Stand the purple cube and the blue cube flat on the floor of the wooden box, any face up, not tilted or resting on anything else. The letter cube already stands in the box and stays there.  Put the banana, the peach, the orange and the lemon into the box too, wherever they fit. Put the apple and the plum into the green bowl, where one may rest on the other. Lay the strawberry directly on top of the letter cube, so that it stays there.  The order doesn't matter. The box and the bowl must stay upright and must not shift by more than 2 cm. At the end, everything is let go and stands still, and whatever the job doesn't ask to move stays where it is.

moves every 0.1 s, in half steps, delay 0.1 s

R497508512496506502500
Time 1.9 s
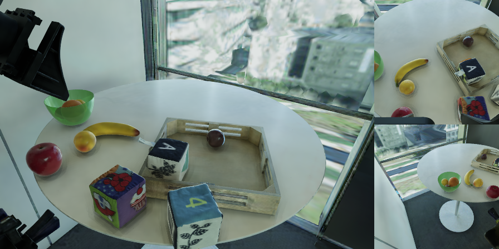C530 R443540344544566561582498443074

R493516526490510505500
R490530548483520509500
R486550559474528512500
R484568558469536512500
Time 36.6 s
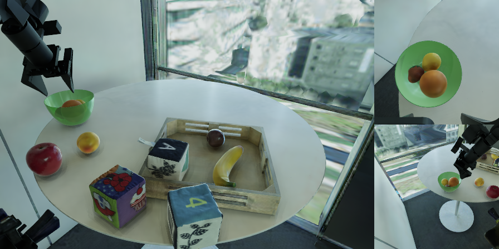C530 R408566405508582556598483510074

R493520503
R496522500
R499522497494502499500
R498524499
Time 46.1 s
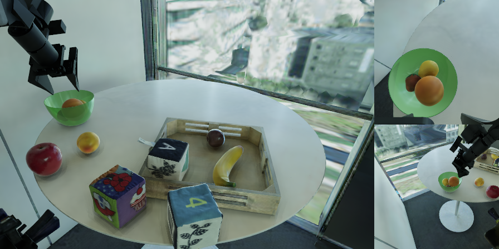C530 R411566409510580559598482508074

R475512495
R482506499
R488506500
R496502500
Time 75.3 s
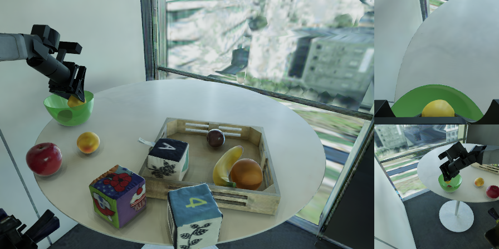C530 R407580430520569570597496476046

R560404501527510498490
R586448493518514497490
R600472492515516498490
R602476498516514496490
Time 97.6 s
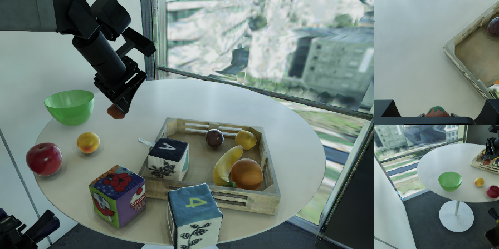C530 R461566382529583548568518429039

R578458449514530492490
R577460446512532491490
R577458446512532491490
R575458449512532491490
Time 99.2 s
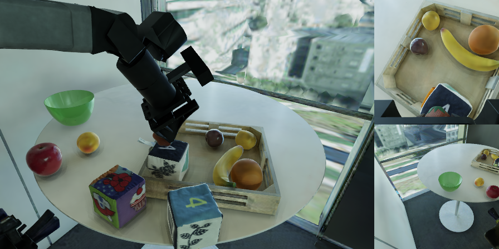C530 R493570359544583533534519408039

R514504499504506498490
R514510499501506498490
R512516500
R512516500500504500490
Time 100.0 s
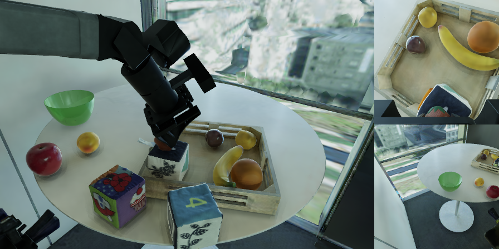C530 R493573359543584532533518407039

R510498499504504498515
R508498498
R505500499
hold
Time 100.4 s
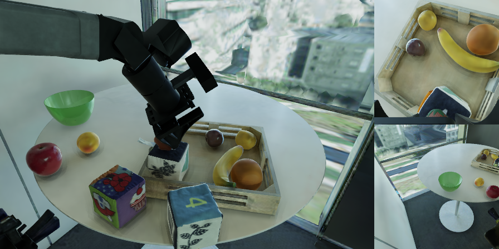C530 R495573359545583533532519407056

hold
hold
hold
hold
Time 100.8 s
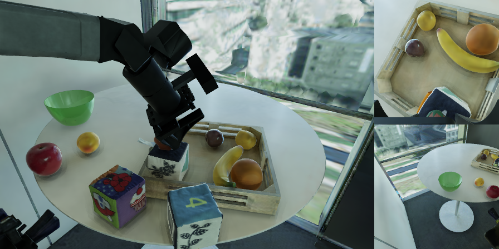C530 R495573359545583532532519407056

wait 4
R498482499502500497500
R498466499504500493500
R487440499507496488500
R474412501510492483500
R447408499508482484500
R431416498505474484500
R410450498498466487500
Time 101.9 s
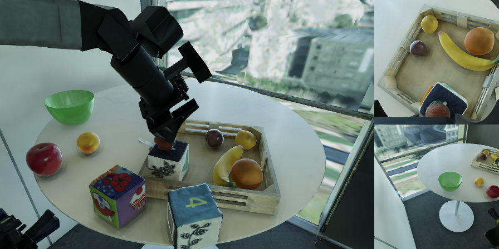C530 R491566357547581535534520408056

R402482497492460493500
R404500496489460496500
R407500496491460495500
R406496493492460493500
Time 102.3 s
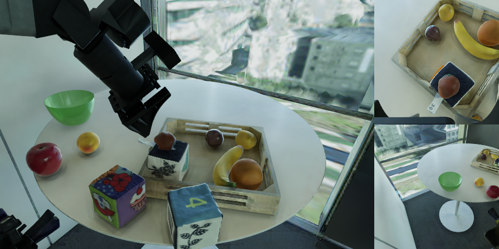C530 R477564356543581539549515414056

R406488493495460492500
R409484497496458491500
R408486498496458491500
R409492497496460491500
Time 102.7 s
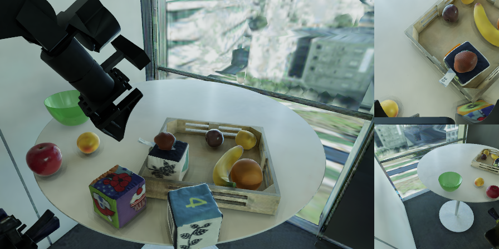C530 R462566354537583541564510424056

R408496494496460491518
R408496494498460492518
R413494494499460490510
R412494496499460490500
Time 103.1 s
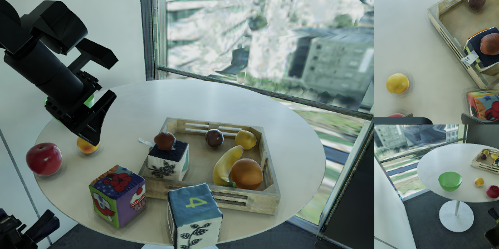C530 R447568352531584544577505436075

R410496495500460488500
R413496494500462488500
R418498493500464488500
R431498494501470491500
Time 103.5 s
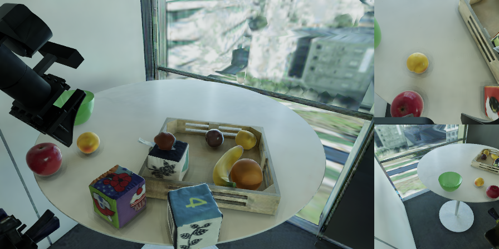C530 R432569351524585548588502453074

R445498495501474491500
R455498497501478491500
R466496498501482491500
R472494500502486492500
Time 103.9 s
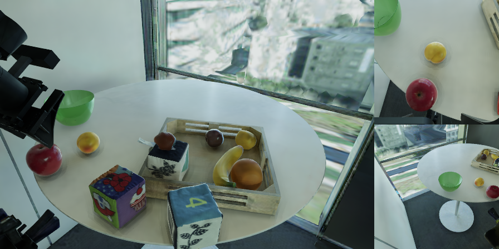C530 R422570349519585549594499465074

R479494499502488492500
R482494499503490495500
R484496500503490495500
R483496501503490495500
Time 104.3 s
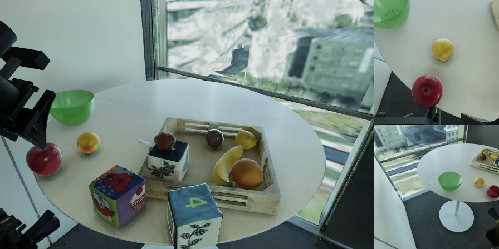C530 R419571349518585550595498469074

R481496500501490494500
R483494501501490494500
R490492501503492495500
R496490500503494495500
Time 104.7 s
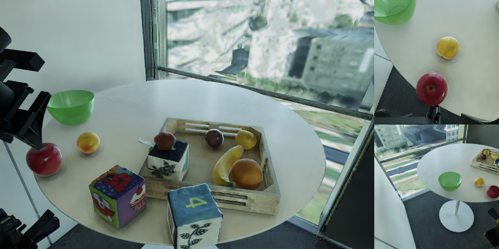C530 R416572349517585549596497472074

R497490501504496498500
R497490501504496498500
R497490501504496498500
R497490501504496498500
R496490502
R498494503
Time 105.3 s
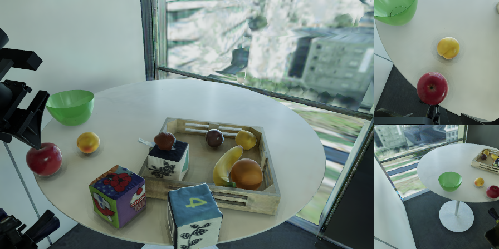C530 R416572349518585550596496473074

hold
hold
hold
R499516525508500498500
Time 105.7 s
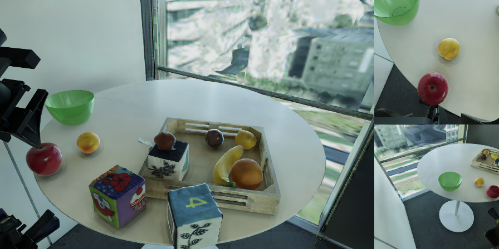C530 R416571349517584551596496474074

R498532546516502496500
R498532543515502498500
R502542539508504498500
R507542539505504499500
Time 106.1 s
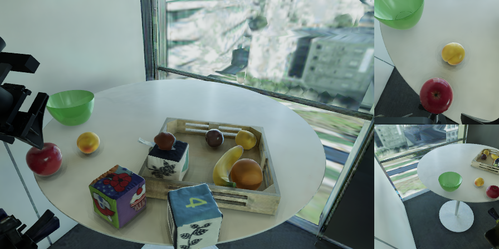C530 R415575352518581556597495476074

R504550535
R502546524
R501540514496506502500
R503534511493506503500
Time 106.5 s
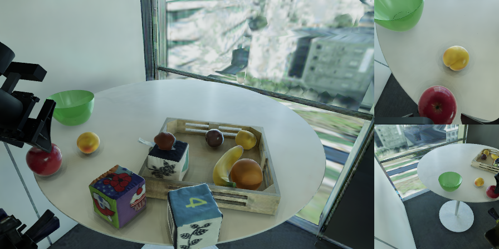C530 R415580357519580557597495476074

R501534505493506503500
R502534501491504504500
R500532500491504504500
R501534498491504504500
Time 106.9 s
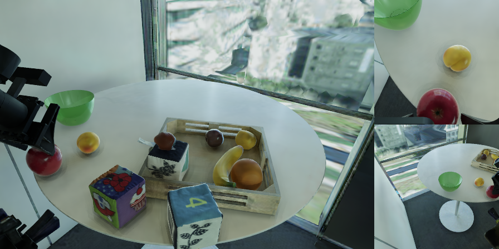C530 R415584358519581555597495475074

R501534498491504504500
R501528498491504504500
R499524497493504503500
R499518497493504503500
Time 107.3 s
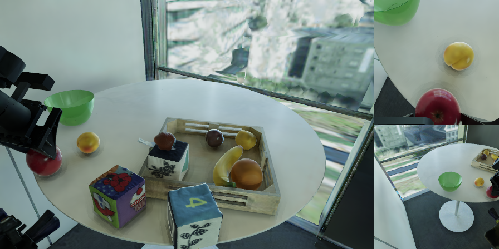C530 R415586358518583553597495475074

R499514497496504502500
R499514497496504502500
R499514497496504502500
R499514497496502502500
R499512497
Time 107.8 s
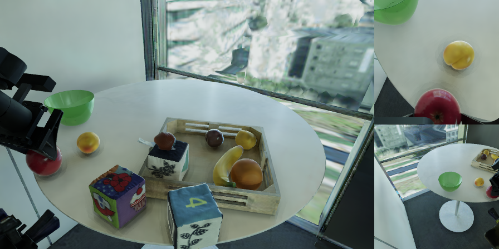C530 R415587358518583552597495474074

R499508497
hold
hold
hold
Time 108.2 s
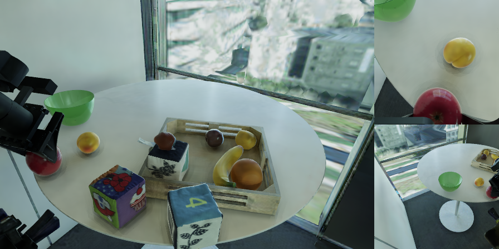C530 R415588358518584551596495474074

R500500500500500500476
R500500500500500500476
R500498500500500500482
R500498500500500500484
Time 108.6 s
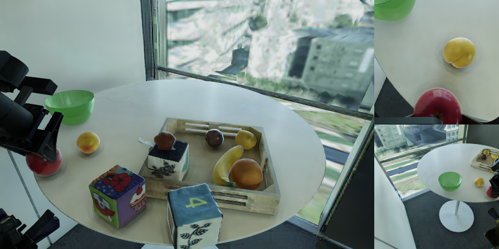C530 R415589358518584551596495474067

R500498500500500500485
R500498500500500500485
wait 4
R500482500504500500490
R500466500508500498490
R500422500524500496490
R500378500537500492490
R499364513540500491490
R498376522533498492490
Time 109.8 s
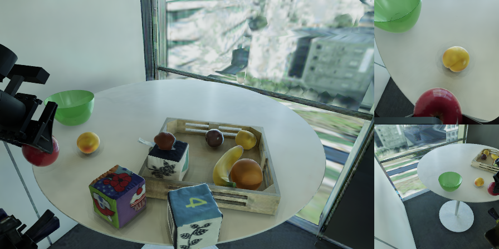C530 R415579358520578560596496473067

R493414547516496496490
R487436564505494499490
R485458580500494500490
R485476584496494500490
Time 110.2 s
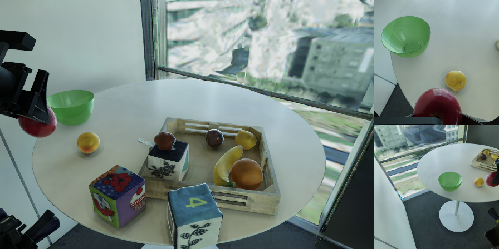C530 R414565366520570569597497476067

R486484578493494500490
R488484579494494499490
R487478581496494500490
R487478581498494499490
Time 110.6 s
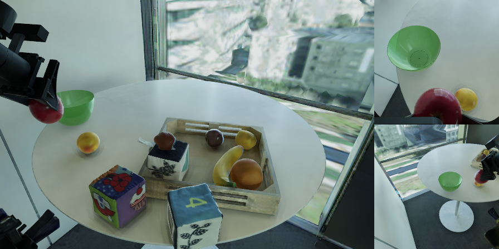C530 R412564380517573567598496480067

R486480582499492497490
R484482581501492498490
R485482580501492498490
R484482581503492499490
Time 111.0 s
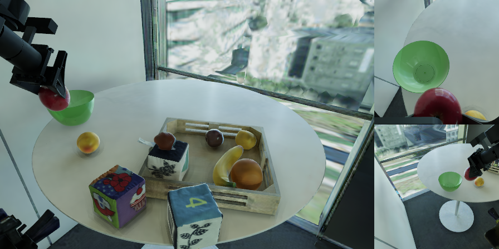C530 R410563394515573567598496483067

R483482583504490498490
R482482580504490498490
R480486579504490498490
R482488578507488497490
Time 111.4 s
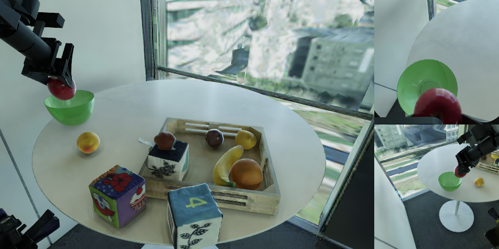C530 R408561409513570570599496485067

R481506575504488498490
R482522573501488498490
R484552554494490499490
R488574532487492499490
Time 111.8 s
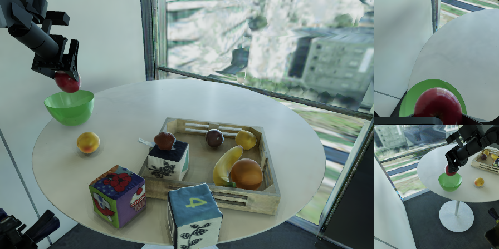C530 R407562423511567573599496488067

R490584508481492500490
R492574502484494500490
R493556500488494500490
R493538503493494500490
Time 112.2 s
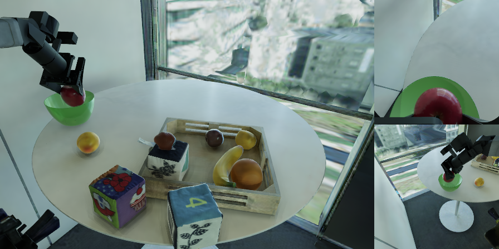C530 R406576425510574567599495490067

R493534503493494500490
R493532503493496500490
R495528504494496499490
R495518501
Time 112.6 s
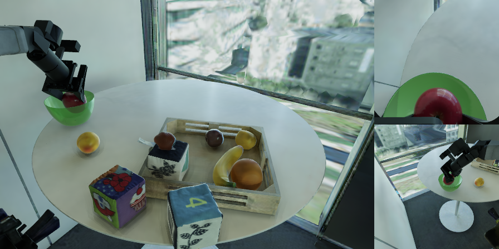C530 R406582425509577563599495491067

R495510504498496499490
R495510504
R495514504498496499490
R495518504
R495518504
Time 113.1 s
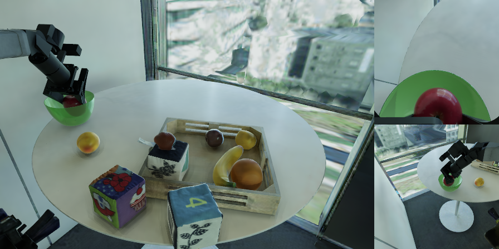C530 R406584425509578562599495491067

R495514504
R495510504498496499514
R495510504498496499508
R495510504498496499507
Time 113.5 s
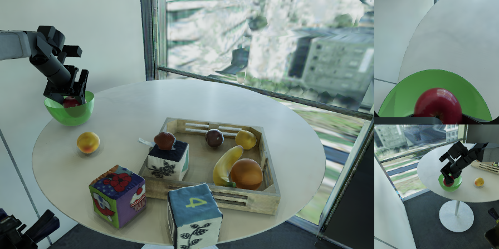C530 R406585425509578562599495491070

R495504504
R495500504
R495498501
hold
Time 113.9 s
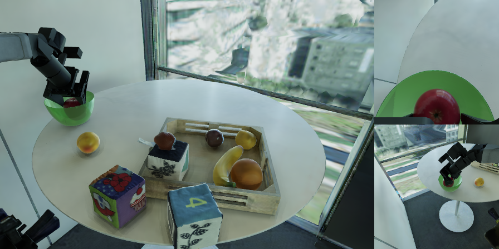C530 R405586426509578562600495492074

R498504496
R500504496
R499504497
hold
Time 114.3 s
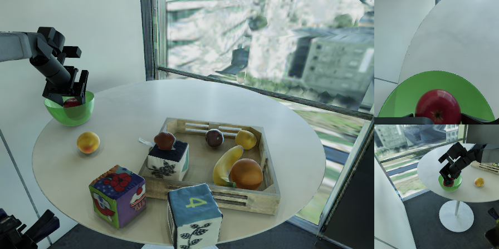C530 R405586425509578562600495493074

hold
hold
hold
R502484501504500500500
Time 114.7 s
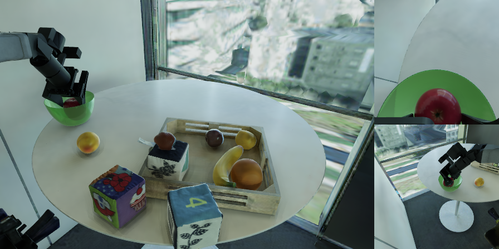C530 R405586425509579561600495493074

R502466501507500500500
R500438500512500500500
R502410501519500500500
R515384495522504499500
R529362490526506499500
R555370479524512498500
R576396466520516498500
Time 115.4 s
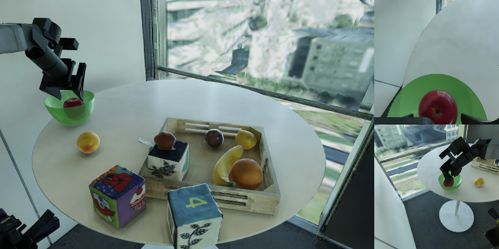C530 R405577425509575566600495493074

R597436463513520498500
R603462464510522499500
R598474468510522499500
R591472466511520497500
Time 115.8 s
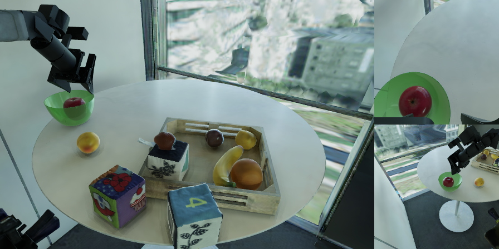C530 R419572419515574566598495483074

R587460468514520497500
R586448473517518494500
R593444474520520493491
R594448472520520493491
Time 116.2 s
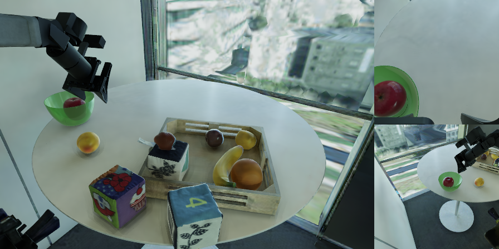C530 R432575413520575563596495474071

R593454469517520494500
R593456469517520494500
R591458468517520494500
R588458469517518494500
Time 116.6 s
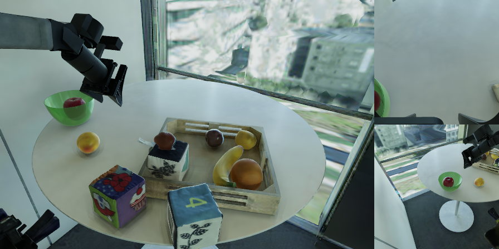C530 R446575408528573562593495464066

R590456467519518492500
R590454467520518491500
R588454466518518490500
R588452469518518490500
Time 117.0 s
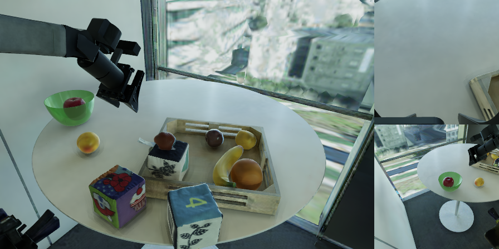C530 R459576402534572561589496455065

R590452467519518488500
R590456467518518490500
R590462463516518489500
R592460464516518489500
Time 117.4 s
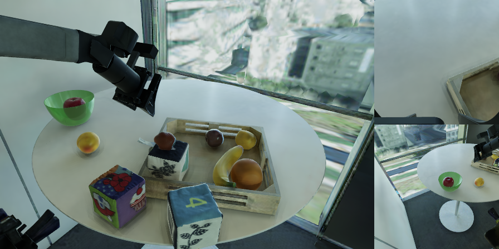C530 R473575397541569560584496446065

R589464465516518489500
R589470465516518489500
R589476465514518488500
R588482466514518488500
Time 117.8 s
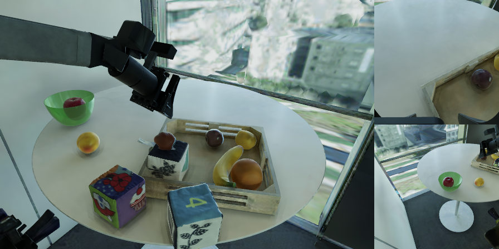C530 R486573391549564559579496438065

R589492465512518488500
R585500467511518490500
R576508471507516492500
R566508476507514492500
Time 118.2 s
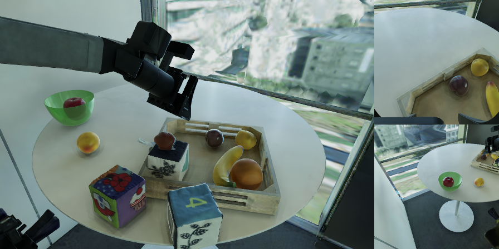C530 R499572386557559557573496432065

R549498485507510492500
R543488491508508491500
R541484494508508491500
R539488493507508492500
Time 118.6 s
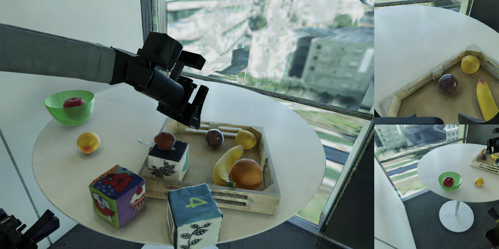C530 R504575383559560555570496429065

R539492493507508492500
R536494491506508494500
R536492491506508494500
R536490491507508492500
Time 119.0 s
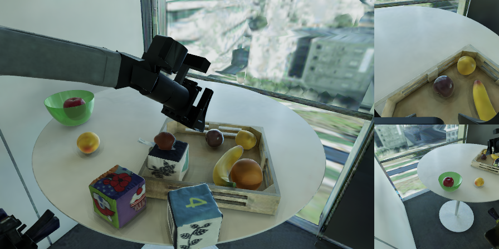C530 R507577382560559554569497428065

R533488492507508492500
R529486494507508492500
R524486496504506493500
R521486496504506493500
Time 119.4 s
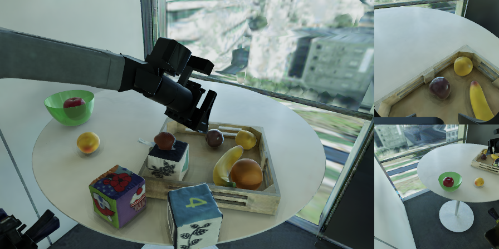C530 R509577381561559554568497427065

R519484495504506493500
R519484495504506493500
R518484497506506494500
R516486496505504496500
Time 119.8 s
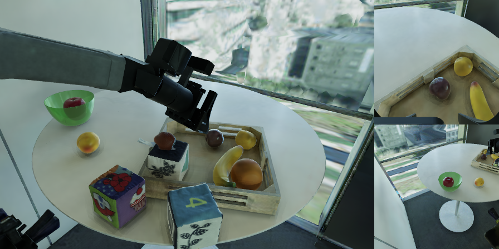C530 R510577381561558554568496427065

R514488497503504495500
R508492498
R503494499
R497496501
